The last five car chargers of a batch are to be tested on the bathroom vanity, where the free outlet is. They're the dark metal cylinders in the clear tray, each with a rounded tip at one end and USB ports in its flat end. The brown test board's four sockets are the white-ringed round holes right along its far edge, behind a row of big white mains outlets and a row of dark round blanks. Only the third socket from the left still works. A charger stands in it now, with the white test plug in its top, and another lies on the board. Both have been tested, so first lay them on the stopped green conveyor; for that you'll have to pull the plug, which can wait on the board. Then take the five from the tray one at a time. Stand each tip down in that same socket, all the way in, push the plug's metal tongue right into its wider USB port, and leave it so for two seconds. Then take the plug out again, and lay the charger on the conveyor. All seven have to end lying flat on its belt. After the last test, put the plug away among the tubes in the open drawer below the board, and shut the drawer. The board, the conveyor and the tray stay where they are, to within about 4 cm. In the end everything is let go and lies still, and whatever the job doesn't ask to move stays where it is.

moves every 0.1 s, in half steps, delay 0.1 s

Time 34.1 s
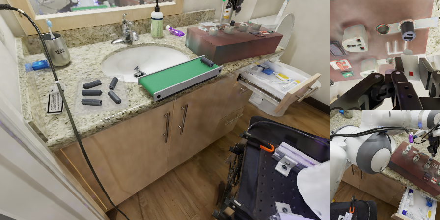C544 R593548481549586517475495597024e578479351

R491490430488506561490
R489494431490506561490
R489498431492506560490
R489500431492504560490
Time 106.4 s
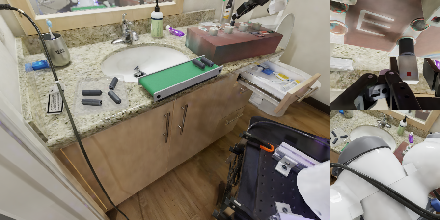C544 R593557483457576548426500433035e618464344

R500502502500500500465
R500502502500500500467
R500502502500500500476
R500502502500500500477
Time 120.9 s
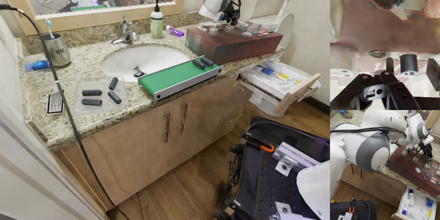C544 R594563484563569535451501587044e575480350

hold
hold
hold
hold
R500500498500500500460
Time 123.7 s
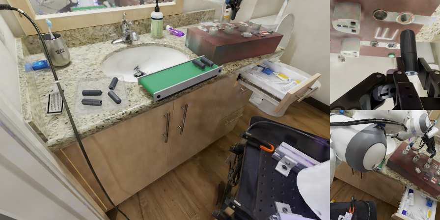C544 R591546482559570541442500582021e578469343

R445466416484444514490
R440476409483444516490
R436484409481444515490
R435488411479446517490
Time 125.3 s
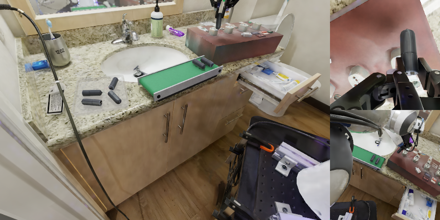C544 R557545433504598519400504505021e593444314

R446500447461466502490
R443504452461466502490
R440512458461466502490
R439518462462468500490
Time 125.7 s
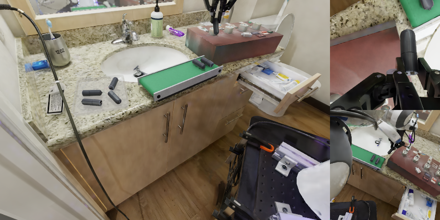C544 R550547419505600498401505487021e591445315

R437522465460468498490
R433524465460470498490
R430528466458472495490
R430530466459472491490
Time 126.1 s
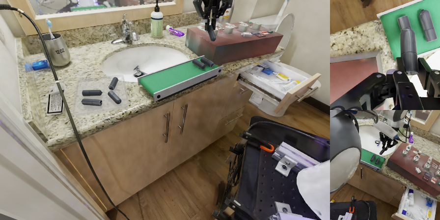C544 R543550408511597478404505471021e587448320

R432534469459472489490
R432538469459472489490
R435544473459474487490
R441552478459474487490
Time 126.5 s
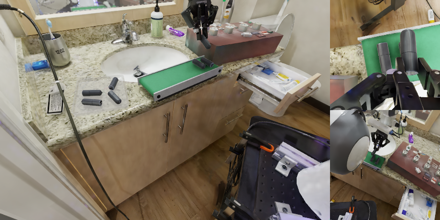C544 R536555397524589460410505458021e579455328

R447560487461474488490
R456562497463476488490
R466552511473482492490
R472546522482486497490
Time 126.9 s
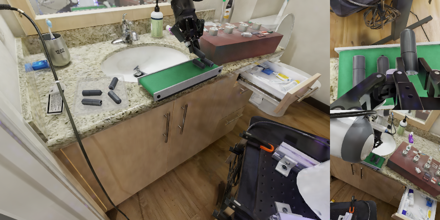C544 R530563388537577447416503446021e570466336

R477540527488490500490
R483524528491492503490
R487520528495496503490
R490522527
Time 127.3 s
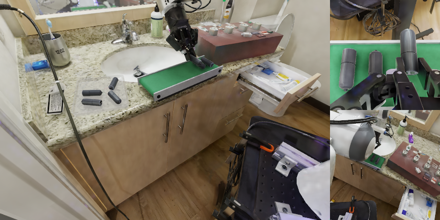C544 R528569388541571443418502442021e566474340

R492524527
R492526525
R492526525501498506490
R490526527501498506490
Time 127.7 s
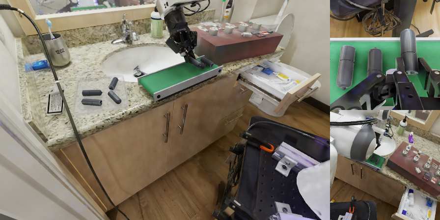C544 R528570388542571443418502442021e565476341

R489528529501498506490
R489530529503498507490
R489526531503498507490
R487522530503498507490
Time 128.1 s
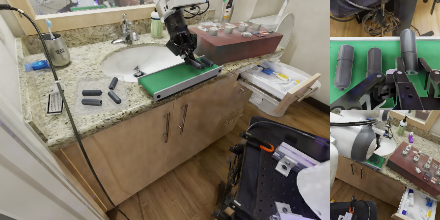C544 R528572387542570442418502442021e565477342

R487518530505498509490
R487516530505498509490
R487516530505498509490
R487516530505498509490
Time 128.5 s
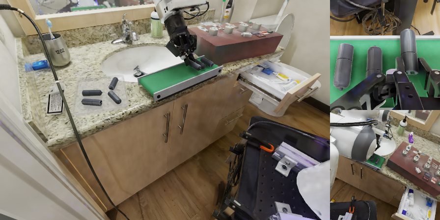C544 R528573388542570442418502442021e564478342

R490514527503498507490
R495510519
R498508512
R501504506
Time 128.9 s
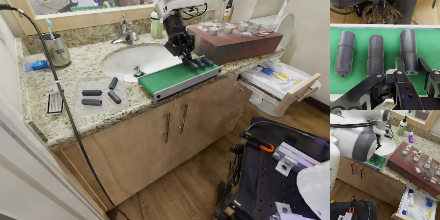C544 R526575391541572444419501441021e564479343

hold
hold
R499496496
R499496496
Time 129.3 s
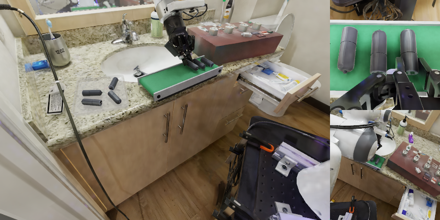C544 R527575392541572444419500442021e564480343

R499496496
R501496496
R503496496
R502496498
R502496498
R502496498
R503498496
R503496496
R501498496500500500514
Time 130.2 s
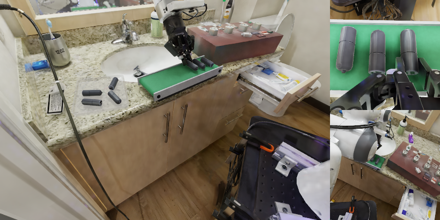C544 R526575392540572444419500441021e564480343

R501498496500500500511
R503498496500500500511
R503498496
R503498496
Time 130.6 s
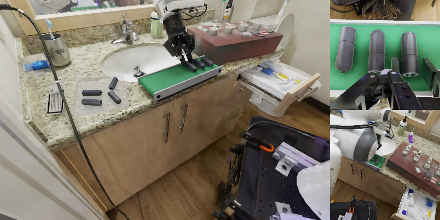C544 R526575392540572444419500441032e564480343

R503498496
R503500496
hold
hold
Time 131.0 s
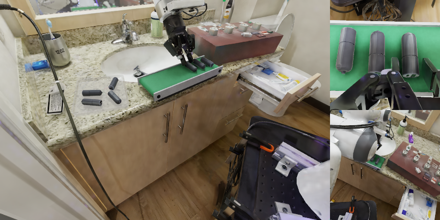C544 R526575391540572444419500441032e564480343

hold
hold
R492484513
R484466524
R468454521507498505500
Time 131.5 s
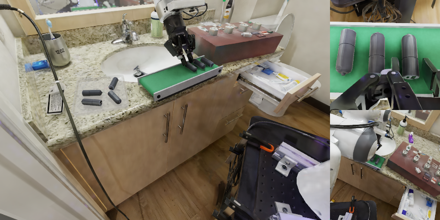C544 R526574391540572444419500441032e564479343

R457450517513494510500
R444458495523490520518
R435468477532486527518
R434480457540484531516
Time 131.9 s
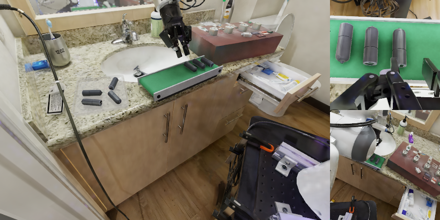C544 R520568394536579450420498440038e565475340

R441486440542482531507
R448494431542482531500
R455498430542482531500
R457504430541484533500
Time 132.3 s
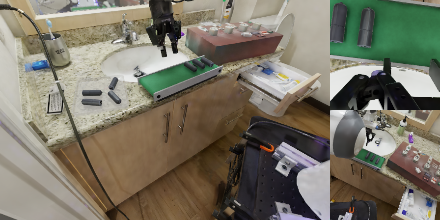C544 R507566387524592470427497432050e569460328

R456504434541484535500
R456504436539484537500
R455504438536482538500
R453502440536482540500
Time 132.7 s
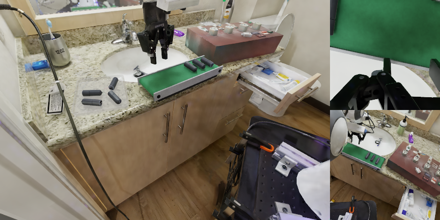C544 R498568377508599491434498425050e576449315

R450502443536480540500
R448502445534478542500
R446502445532476542500
R444502446530474541500
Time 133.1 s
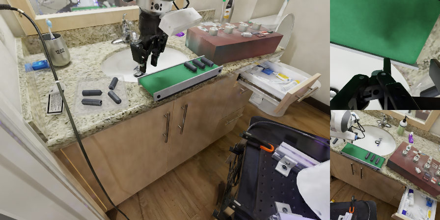C544 R489569368487599508441499419050e580444306

R440502448528472541500
R437502449524472542500
R435504453522472542500
R434508457520468542500
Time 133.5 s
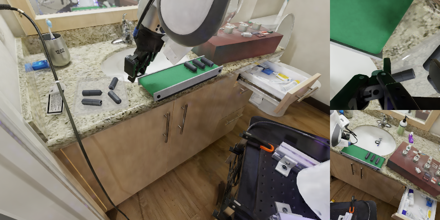C544 R480571358463591518454499411050e581443303

R431514464518466539500
R447514487512476528500
R444516495508478528500
R440516496506476525500
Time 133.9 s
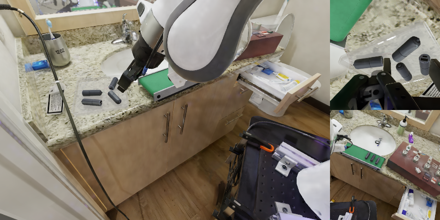C544 R473572349446582518468501405050e579446309

R438514492504476525500
R448512498503482519500
R453512504501484516500
R454510507500484514500
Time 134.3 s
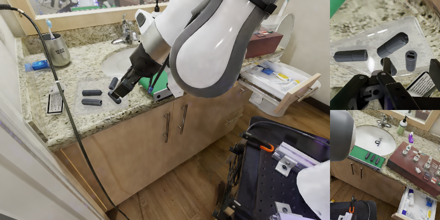C544 R469574345437577514479501402050e578450319

R454508511500486512500
R455506517500488512500
R455506517500488512500
R455506517500488512500
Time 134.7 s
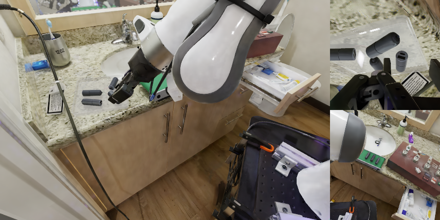C544 R466576342434574509487500401050e578454325

R457508517500488510500
R460506522500492510500
R466502525501496508500
R469500527501498508500
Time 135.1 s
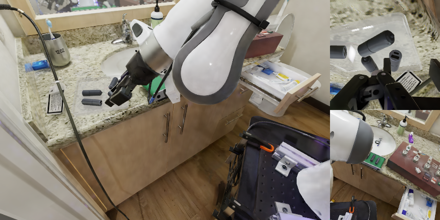C544 R464577340432573505493500400050e578457330

R471498528501500506500
R473496528
R475496528
R480498525
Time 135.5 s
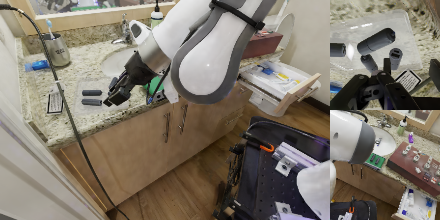C544 R463577341431572504494500400050e578458331

R487502518
R494506509
R498504502
hold
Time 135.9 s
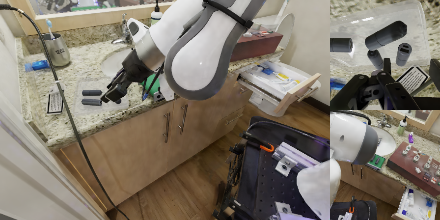C544 R460577344429571504494500400050e578460334

hold
hold
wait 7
R504498501
R504500501
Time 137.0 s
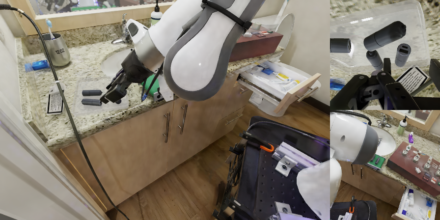C544 R460577344429571504494500400050e577460334

R504500501
R504502499
R504502499
hold
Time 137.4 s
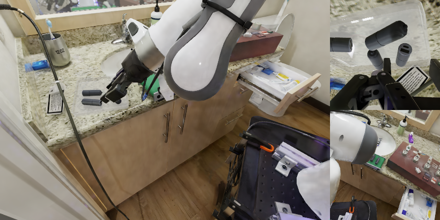C544 R460577344429571505494501400050e577460333

hold
hold
hold
hold
R486510502498500500478
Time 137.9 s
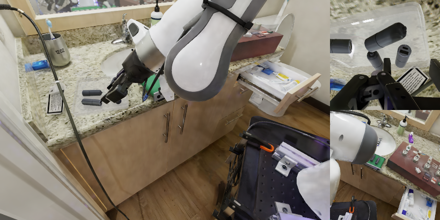C544 R461578344430571505494501400050e577460333

R473520504498500500478
R471522503500500500481
R463526504498500502490
R459528502
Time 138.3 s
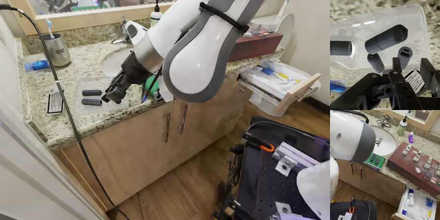C544 R460579344430571505494501400028e575460333

R461530504
R467528505
R469528505
R471528505
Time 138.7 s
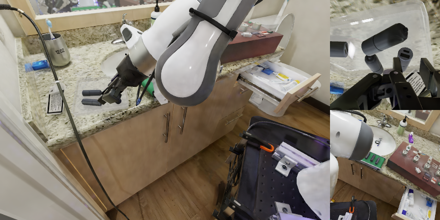C544 R457581344430571505494501400028e573462333

R469530505
R469530505
R469530505
R475526504
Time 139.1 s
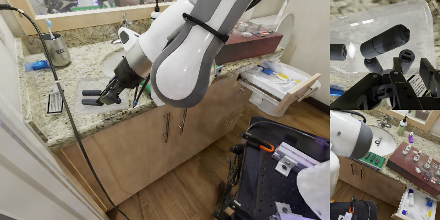C544 R455582344430571505493500400028e571464334

R479522505
R483520505
R485518506
R485518504
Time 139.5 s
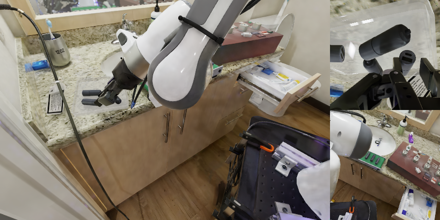C544 R454583344430571505493500400028e570465334

R485518504
R488518502
R489512502
R494506501
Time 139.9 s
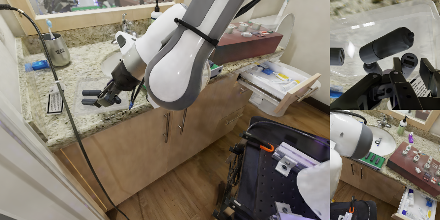C544 R453585344430571504494500400028e569467336

R496500501
hold
R500496498
R503496496
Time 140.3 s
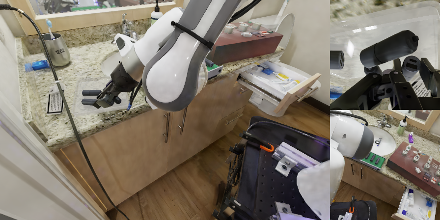C544 R452586345429571504494500400028e568468337

R503496496
R504496499
R504496499
R504496499
R504496499
R504496499
R504496499500500498472
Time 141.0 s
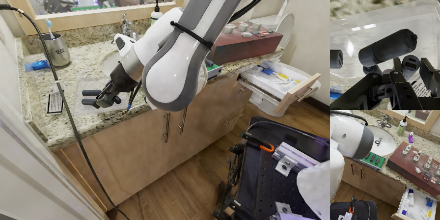C544 R451586344429570504494500400028e568468337

R504498501500500498472
R504498499500500498474
R504500499500500498479
R505502497500500498479
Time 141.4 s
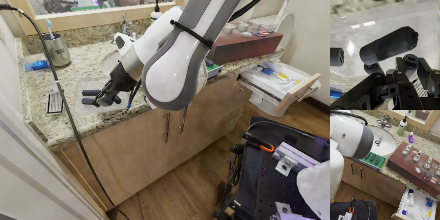C544 R451585345429570504494500400021e568468336

R504502499500500498479
hold
hold
hold
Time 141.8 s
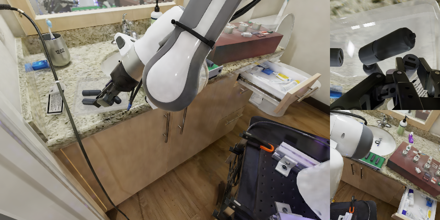C544 R452585344429571504494500400021e568467336

hold
R502482502498502500490
R503462505
R514442512489510504490
R525428520481518507490
R540424531472526508490
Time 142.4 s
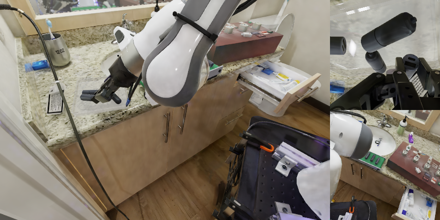C544 R451580345428570505491498400021e571465335

R549424536468528509490
R554428541466530511490
R554432541466530513490
R557438546468530513490
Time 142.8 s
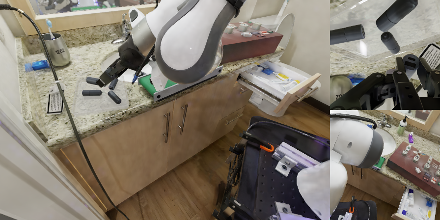C544 R458570351426567507476483404021e582460336

R557442550468530513490
R558444554467530515490
R558444556467530515490
R555444560467530517490
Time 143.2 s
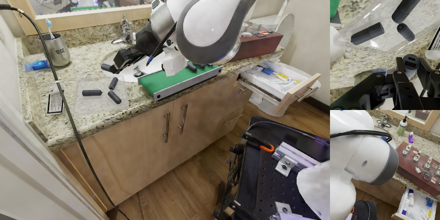C544 R467564359425565509462468413021e595459338

R553444561467530519490
R551444563466530521490
R548442565468530523490
R548440567468530523490
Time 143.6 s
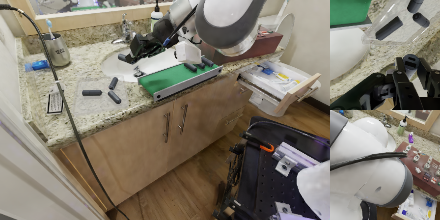C544 R477560367424564512450454427021e607458339

R547438570468530525490
R549438573468530525490
R551438575470532525490
R552438577470532525490
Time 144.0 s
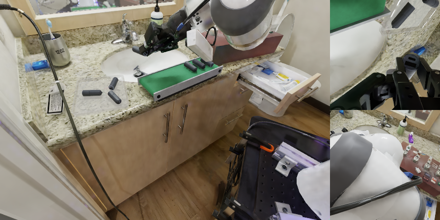C544 R487557376422561514443441444021e619460339

R552436577470534525490
R554436580470534525490
R554436582470534525490
R556438582470534525490
